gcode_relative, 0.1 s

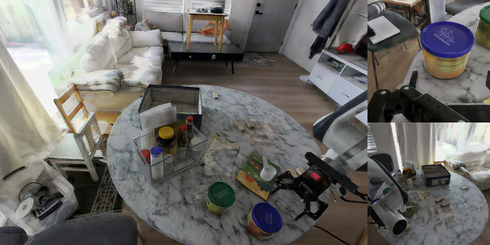R 376 6 56, 15 89 -42, 99 -17 -1, 88. Camera 380 449 609, 58 -51 -63, -62 -78 6

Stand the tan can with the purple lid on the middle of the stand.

G91 G1 X2.5 Y12.7 Z-2.7 A0.0 B0.0 C0.0 S88.4
